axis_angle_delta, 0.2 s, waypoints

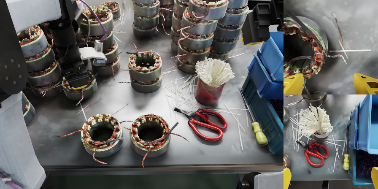R 266 -277 306, 46 0 -89, -1 -100 0, 93. L 370 208 112, 1 1 -100, -91 -42 -2, 57. Camera -93 -2 539, 67 1 -74, -1 -100 -2

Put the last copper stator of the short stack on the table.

right position: 0.0 0.0 0.0
left position: 2.1 0.8 -0.7; rotation: -0.10 0.32 0.94 4.7; gripper: 5.8
